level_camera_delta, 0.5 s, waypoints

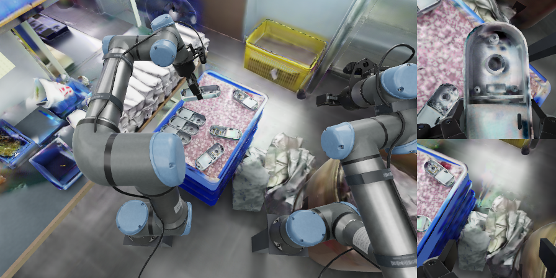R 437 622 489, 3 88 48, 100 1 -7, 87. L -30 744 639, 39 90 -20, 16 -28 -95, 66. Camera 1046, 1 87 49, 100 -1 0

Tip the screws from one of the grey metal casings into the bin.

L623674589524543500470
